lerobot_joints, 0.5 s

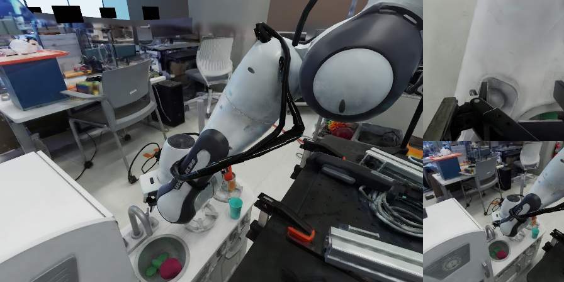R joints 13 98 -1 -56 7 172 -105, 694 148 43, 29 7 -95, -88 -36 -30, 76. Camera 239 421 642, 56 -65 -52, -76 -65 0
{"j1.pos": 12.8, "j2.pos": 98.0, "j3.pos": -1.1, "j4.pos": -56.0, "j5.pos": 6.9, "j6.pos": 171.9, "j7.pos": -105.0, "grip.pos": 87}

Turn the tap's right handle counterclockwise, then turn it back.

{"j1.pos": 12.7, "j2.pos": 94.8, "j3.pos": -0.7, "j4.pos": -61.2, "j5.pos": 7.0, "j6.pos": 174.4, "j7.pos": -105.5, "grip.pos": 87}
